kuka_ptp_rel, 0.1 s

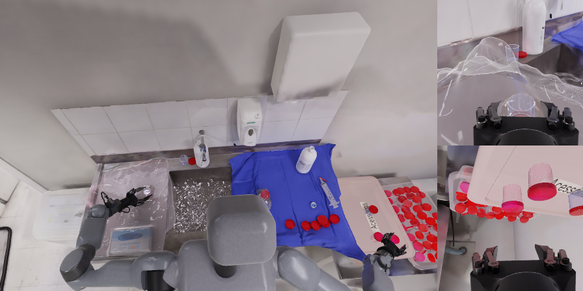R joints 47 -38 -115 75 -84 -18 -16, 125 -923 364, 41 -81 -41, 89 45 0, 67. L joints 39 -16 20 -65 -61 -19 52, 490 419 392, 59 -70 -41, -77 -64 0, 67. Camera -118 7 1710, 56 -2 -83, -7 -100 -2

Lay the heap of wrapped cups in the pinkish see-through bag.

R: GRIP(68.0)
L: PTP_REL {A1 0.48, A2 2.28, A3 -0.25, A4 -2.03, A5 -0.23, A6 -0.46, A7 -0.72}
L: GRIP(68.4)
